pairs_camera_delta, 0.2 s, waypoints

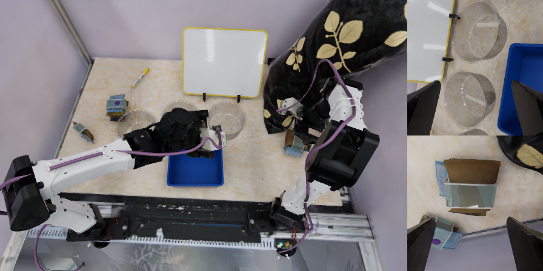R 372 -14 854, -24 38 89, 27 -86 43, 87. L -1 -17 753, 68 -21 70, 14 98 15, 87. Camera 864, 0 -49 -87

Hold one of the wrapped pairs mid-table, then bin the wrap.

R: position x=+6 y=+23 z=+45 rotation rx=+0.5 ry=+2.2 rz=+3.5 | L: position x=+0 y=+0 z=+1 rotation rx=-0.3 ry=-0.3 rz=-0.1
